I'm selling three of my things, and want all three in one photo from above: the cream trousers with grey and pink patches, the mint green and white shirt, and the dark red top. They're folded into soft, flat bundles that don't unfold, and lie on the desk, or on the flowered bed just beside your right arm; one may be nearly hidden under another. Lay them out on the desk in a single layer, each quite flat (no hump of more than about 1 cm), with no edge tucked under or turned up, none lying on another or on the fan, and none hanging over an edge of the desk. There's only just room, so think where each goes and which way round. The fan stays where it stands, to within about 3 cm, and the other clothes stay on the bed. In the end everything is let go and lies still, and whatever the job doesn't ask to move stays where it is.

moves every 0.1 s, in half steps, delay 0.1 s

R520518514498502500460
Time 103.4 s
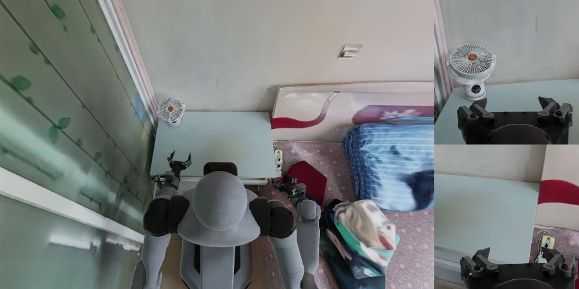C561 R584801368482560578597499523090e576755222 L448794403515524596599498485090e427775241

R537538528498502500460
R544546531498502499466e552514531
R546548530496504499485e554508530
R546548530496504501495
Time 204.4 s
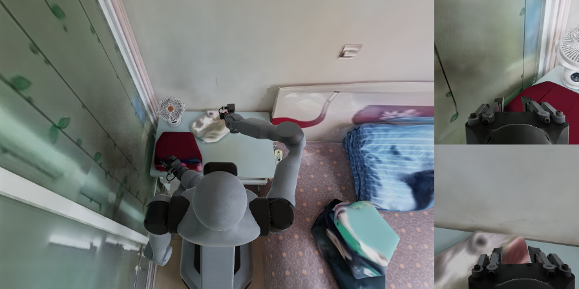C561 R513808481488568572599501516044e582711375 L419795394437544564572501570032e431791269

R537490473498504500500
R549490466500508500500
R563488461500510500500
R536494469
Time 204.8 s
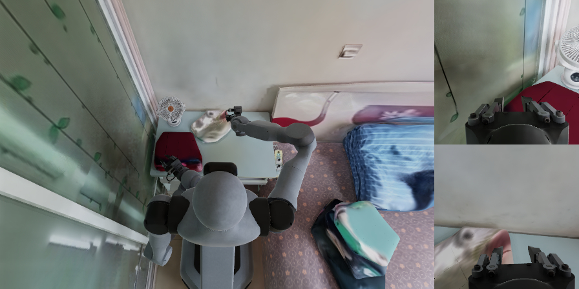C561 R525806474492569572599501510044e592708370 L419795394437544564572501570032e431791269

R537492473498504500500
R549490466498506500500
R563488461498508500500
R539492472
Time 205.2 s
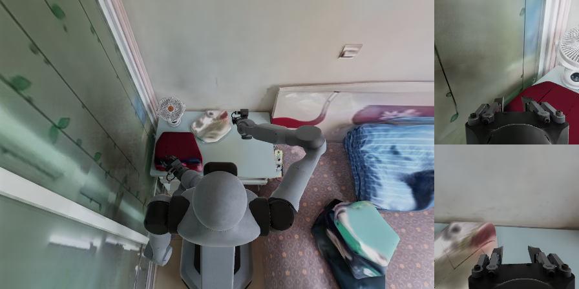C561 R534804468494569572600501507044e599706366 L419795394437544564572501570032e431791269

R537492473500506500500
R549490466500508500500
R560490459498508500500
R541492472
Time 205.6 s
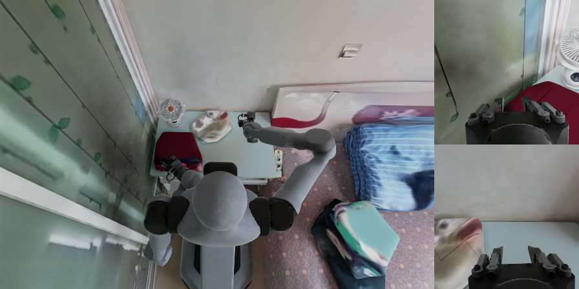C561 R544803462498570571600501502044e607704360 L419795394437544564572501570032e431791269

R539492474500504500500
R549490466500506500500
R563490461498510500500
R539494472
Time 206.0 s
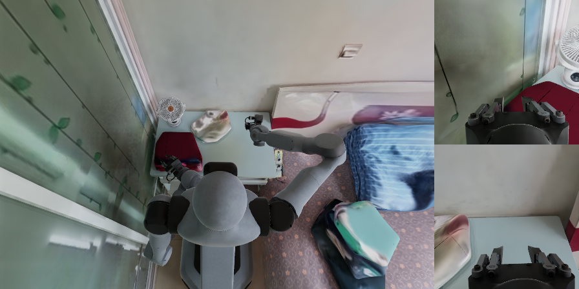C561 R556801455502571571600501496044e615702352 L419795394437544564572501570032e431791269

R537494473500504500500
R549494466500506500500
R563494461500508500500
R539496472
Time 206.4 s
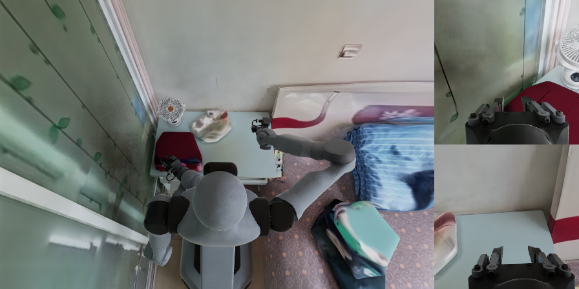C561 R564800449504571570600501493044e620701345 L419795394437544564572501570032e431791269

R538498470500504500500
R549496466
R562498459500506500500e538510436
R538498470
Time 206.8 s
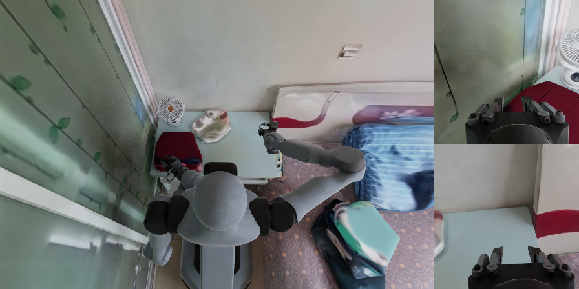C561 R576799442507571570599501489044e627701335 L419795394437544564572501570032e431791269

R534500471500504500500
R548498466
R560502459498504500500
R538500470
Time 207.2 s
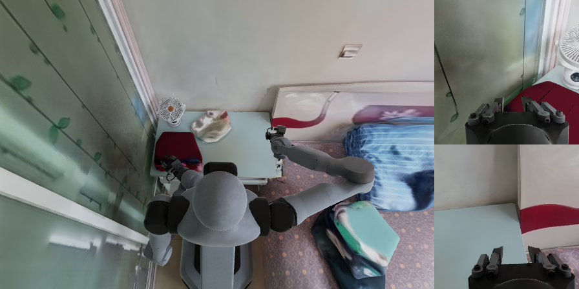C561 R586800435510571569599500486044e632703324 L419795394437544564572501570032e431791269

R537498473500504500500
R547500464502504500500
R560504457500506500500
R538502470
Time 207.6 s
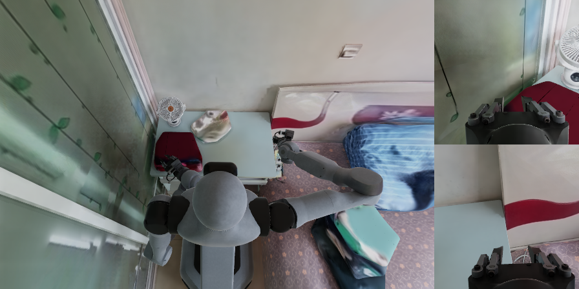C561 R596800428512571569598500483044e636704312 L419795394437544564572501570032e431791269

R537498473500502502500
R548500466500504502500
R560504459500506500500
R537500473
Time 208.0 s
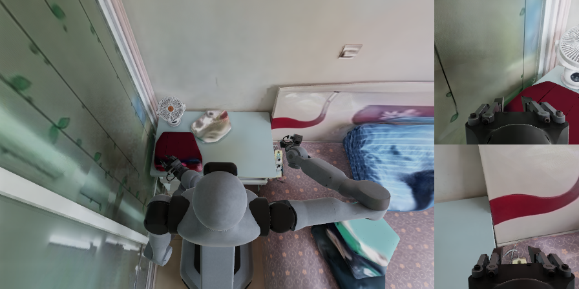C561 R606800421514571569598500480044e638707300 L419795394437544564572501570032e431791269

R538500470500504502500
R549498466500504502500
R560500459500506500500
R540498476
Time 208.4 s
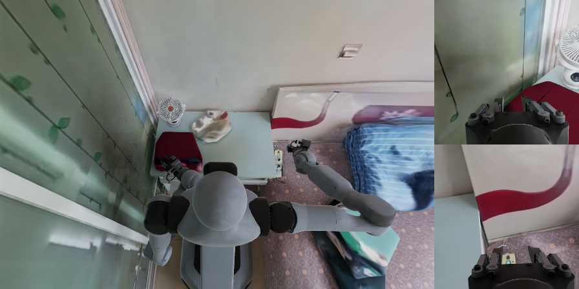C561 R616801414516572568597500477044e638710287 L419795394437544564572501570032e431791269

R538496477502504500500
R550496468502504500500
R562500459500506502500
R544498475
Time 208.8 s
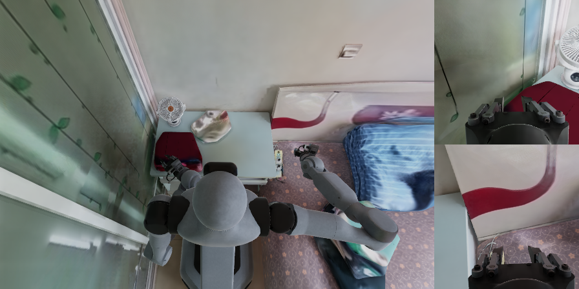C561 R623801408517571568597501475044e637713277 L419795394437544564572501570032e431791269

R545498473502506500500
R551500465502506500500
R559504455500506500500
R543500472
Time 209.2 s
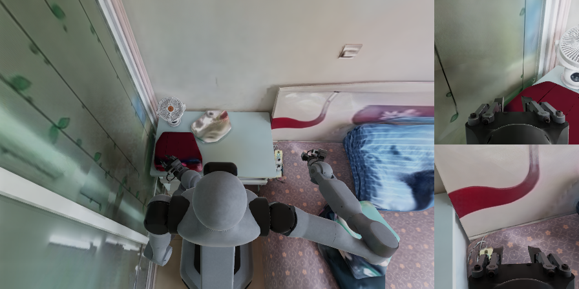C561 R635801400519571568596501471044e634716266 L419795394437544564572501570032e431791269

R542500470500504500500
R548500460500506500500
R560504451500508500500
R540500470
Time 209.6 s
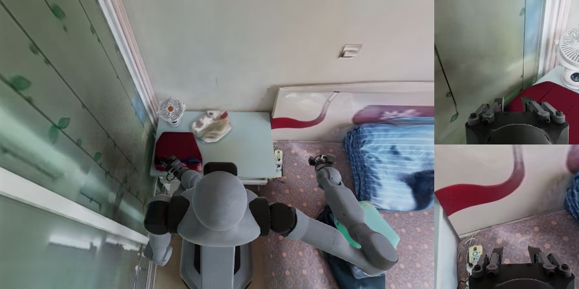C561 R642802394521571567595501469044e631718258 L419795394437544564572501570032e431791269

R541502466
R545502457
R559506443
R539502464e491480479
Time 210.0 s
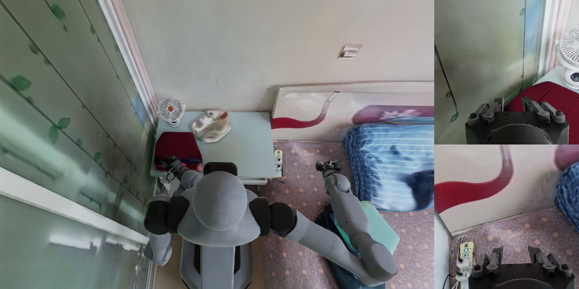C561 R651802386521571567595502468044e627718251 L419795394437544564572501570032e431791269

R538502462e492476481
R543502455500498498500
R556506442
R538504462
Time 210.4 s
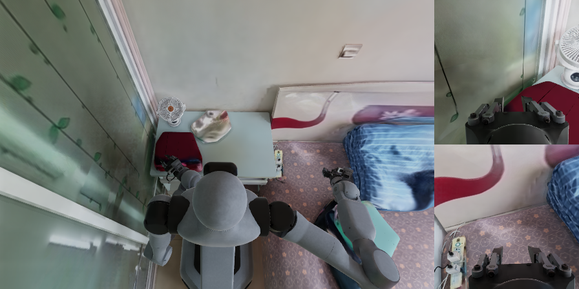C561 R660803376521571567595501469044e624714245 L419795394437544564572501570032e431791269

R536502461
R540502454
R553506438500500500500
R537502458
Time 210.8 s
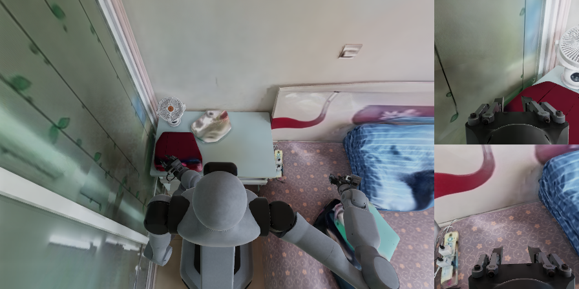C561 R667804367520571567595501470044e621713240 L419795394437544564572501570032e431791269

R539502458
R542502451
R553506438
R537504458
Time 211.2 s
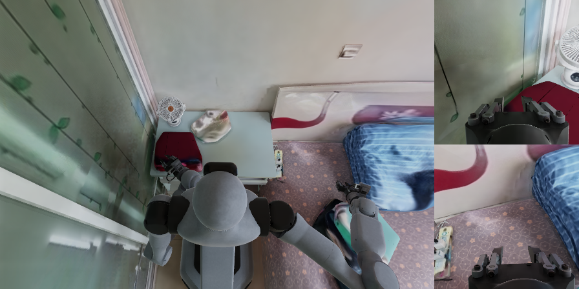C561 R675805357520571567595501470044e619711237 L419795394437544564572501570032e431791269

R537504458
R540504450500498500500
R552508434
R537506454e491508490
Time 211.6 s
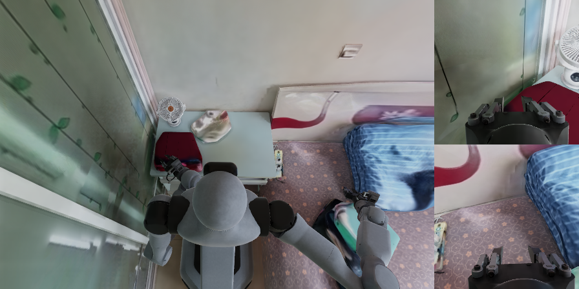C561 R682806348520571568596502471044e617710236 L419795394437544564572501570032e431791269

R533510455e491512490
R534512451502498500500
R545516436
R531512456
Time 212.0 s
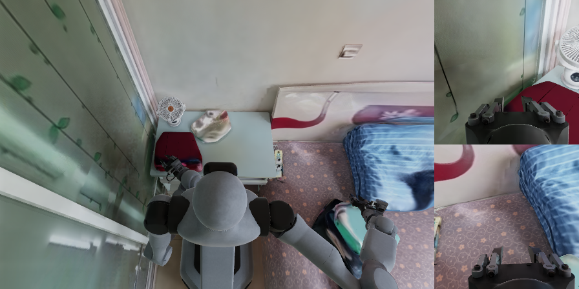C561 R687808340519571568596501471044e616711234 L419795394437544564572501570032e431791269

R527514459
R527518450500496500500
R536524436
R536526436498498499500
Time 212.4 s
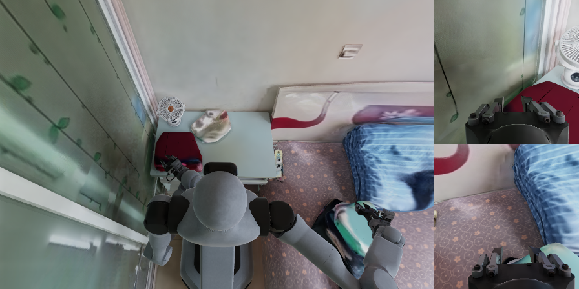C561 R694812328519571568596501473044e616712235 L419795394437544564572501570032e431791269

R530528437
R528528442500498500500
R518518463
R516516472
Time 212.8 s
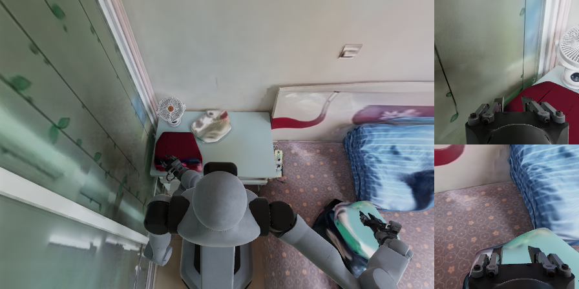C561 R698816319518571568597501474044e617714235 L419795394437544564572501570032e431791269

R512514474500496500500
R514514470
R512512474e498518500
R508510482e498516499
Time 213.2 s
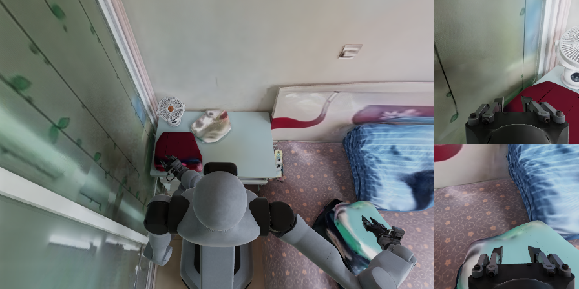C561 R701819313516571568597501476044e618717237 L419795394437544564572501570032e431791269

R507506486
R507506486
R506506488
R504506491
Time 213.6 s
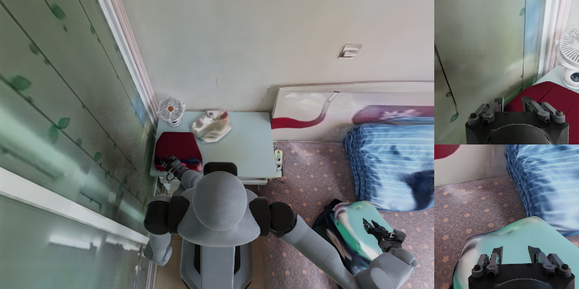C561 R702821310517571568597501475044e617719237 L419795394437544564572501570032e431791269

R504504491500498498500
R504504491
R501502496
hold
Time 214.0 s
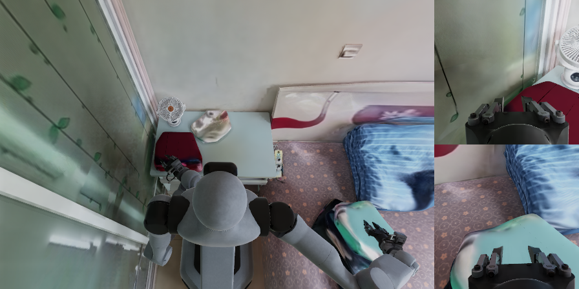C561 R703821309517571568597500476044e618720237 L419795394437544564572501570032e431791269

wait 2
R501518520
R502534543500496500500
R502540553
R505538546
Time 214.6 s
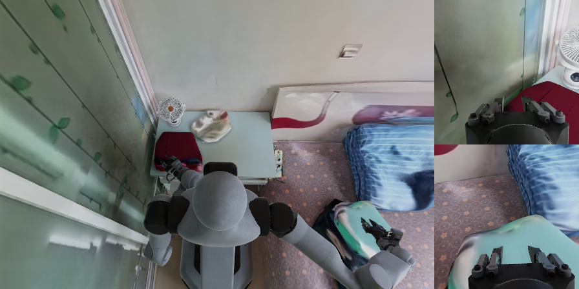C561 R703827316515571569597501478044e620723241 L419795394437544564572501570032e431791269

R504524526
R503520522
R505524521
R502524524500498500500
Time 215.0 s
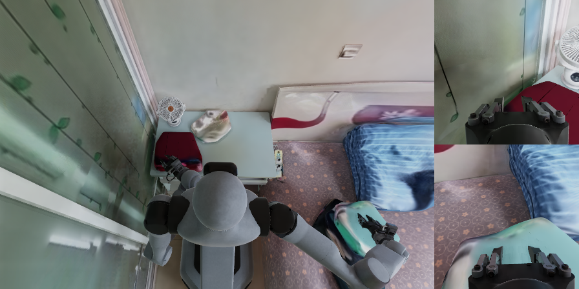C561 R703831321515571569597500478044e622727244 L419795394437544564572501570032e431791269

R503514514
R504514507
R502516508
R502514508
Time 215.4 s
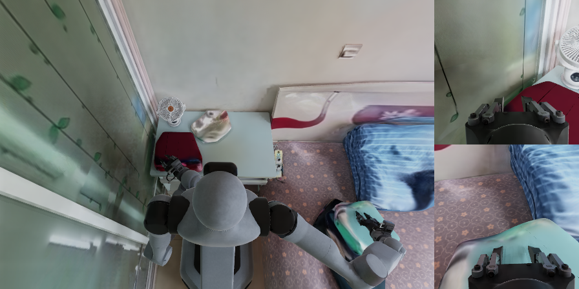C561 R704835324515571569598501478044e623730248 L419795394437544564572501570032e431791269

R501508504
R500508502
R501512504
R501514504
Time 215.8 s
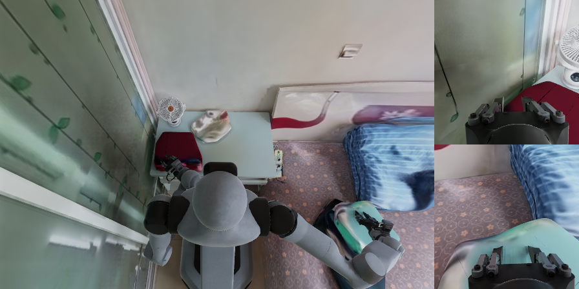C561 R704836325515570570598500478044e624731249 L419795394437544564572501570032e431791269

R499516502
R498514499
R497512497
R497510495
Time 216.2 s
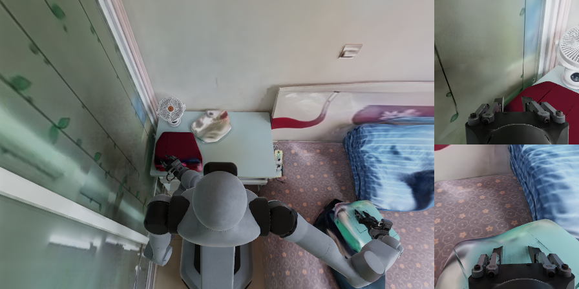C561 R705837327515570570598500478044e624733250 L419795394437544564572501570032e431791269

R494508493
R494508493
R494508493
R494508493
R494508493
R494508493
R494510493
R494510493
R494508493
R494508493
R494510493
R496498499
R497486507
R497494507
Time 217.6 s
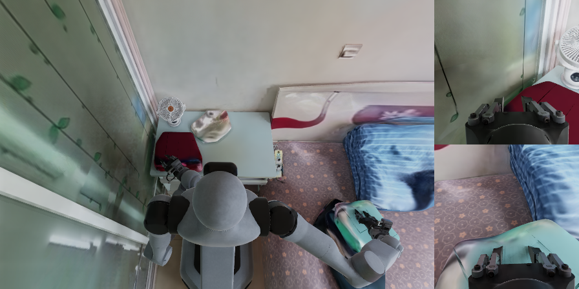C561 R705837327515571569598500478045e624732250 L419795394437544564572501570032e431791269

R499504506
R499510504
R499508502500500502460
R498506500499500502460
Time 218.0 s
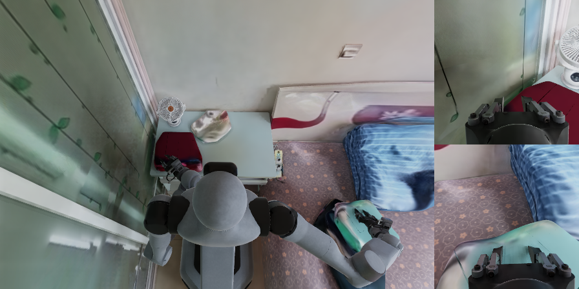C561 R705837328515570570598500478034e624732251 L419795394437544564572501570032e431791269

R497506497498500500467
R498506492498502500486
R499504494498500500488
R499504494498500500488
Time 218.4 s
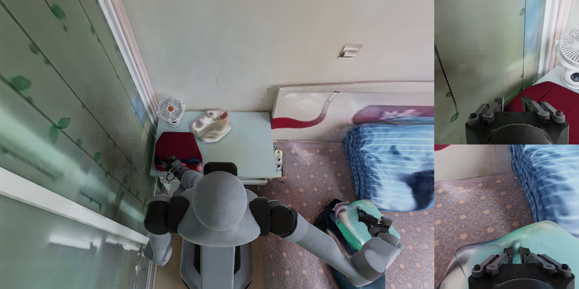C561 R705837329515571569598501479013e625732251 L419795394437544564572501570032e431791269

R499504494498500500488
R499504496
R499502496
R499502496
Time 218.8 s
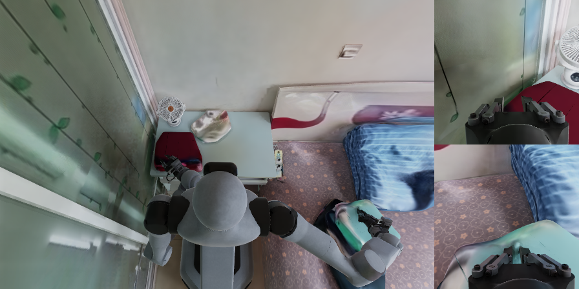C561 R705837329515571569598501479013e625732251 L419795394437544564572501570032e431791269

hold
hold
hold
R500488500
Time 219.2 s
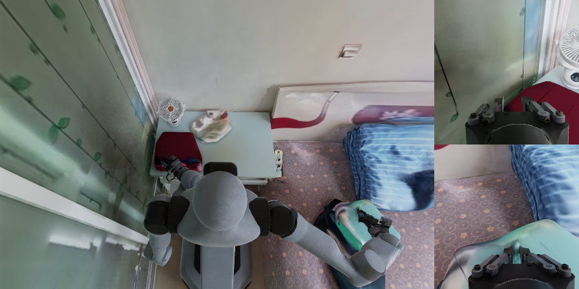C561 R704837328515571569598501479013e625732251 L419795394437544564572501570032e431791269

R500474500
R504456499
R509444502
R510440500
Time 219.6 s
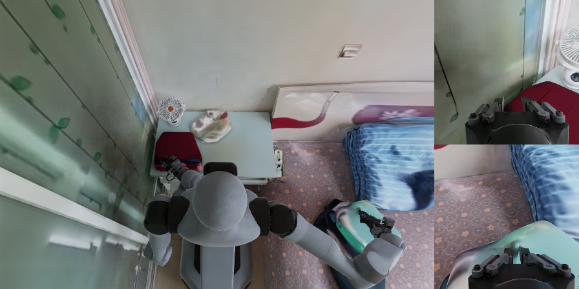C561 R705831326514573567598501479012e624727248 L419795394437544564572501570032e431791269

R511438495
R513434493
R513434493506500499490
R514434491506500499491
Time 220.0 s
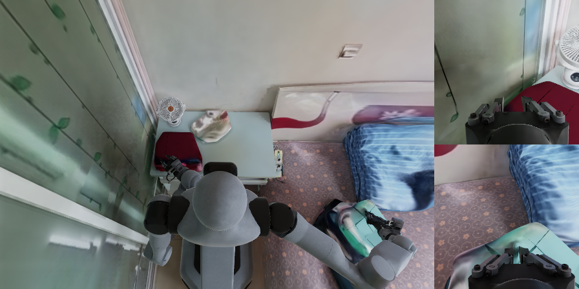C561 R706822322514573567598501479011e623721245 L419795394437544564572501570032e431791269

R516434488506500499491
R518434488508500498491
R517434486508500498492
R519432483507502496492
